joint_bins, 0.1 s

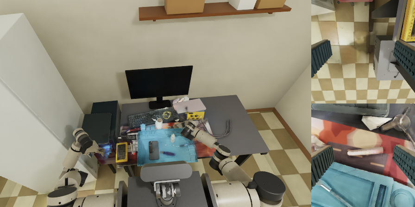R joints 156 -101 22 33 39 -53 -149, 651 -201 30, 54 16 -82, 28 -96 0, 74. L joints -123 -72 119 -117 -45 131 -50, 384 438 124, -1 -4 -100, -1 -100 4, 76. Camera -122 31 1206, 66 -3 -75, -8 -100 -3

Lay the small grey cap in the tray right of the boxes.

128 126 127 123 130 131 126 254 128 128 128 128 128 128 128 255
